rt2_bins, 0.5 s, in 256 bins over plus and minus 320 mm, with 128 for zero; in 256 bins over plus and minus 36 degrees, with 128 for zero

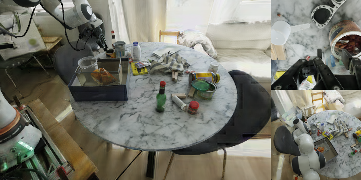R 680 264 110, 20 -22 -95, 73 68 0, 38. Camera 123 -586 578, 52 53 -67, 68 -73 -5

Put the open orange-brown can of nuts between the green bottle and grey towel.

0 128 128 128 128 127 128 141
